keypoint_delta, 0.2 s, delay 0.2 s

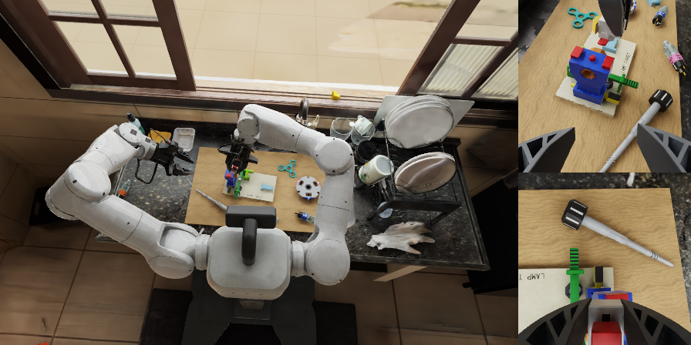R -87 1020 554, -27 92 -27, -95 -22 21, 22. L -252 989 549, 70 71 2, 14 -12 -98, 56. Camera 1209, 1 88 47, 100 -1 0

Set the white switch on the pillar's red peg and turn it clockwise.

R482500506499499507539512497 L498500500500500497498501506
